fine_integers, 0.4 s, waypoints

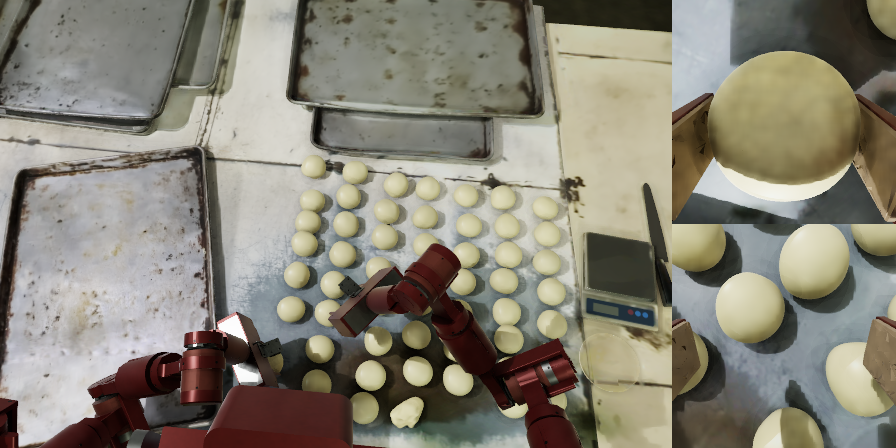R 383 -51 86, 26 31 -91, 77 -64 0, 74. L 261 101 43, 13 -23 -96, -86 -50 0, 54. Camera 22 -39 1114, 46 3 -89, 9 -100 2
38315,-5079,8643,-26371,-12338,-5626,7361,26053,10093,4342,25910,-14870,3514,5367

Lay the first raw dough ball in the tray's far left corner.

38327,-5115,8619,-26376,-12351,-5621,7400,26239,9926,7208,25922,-14815,3580,5096
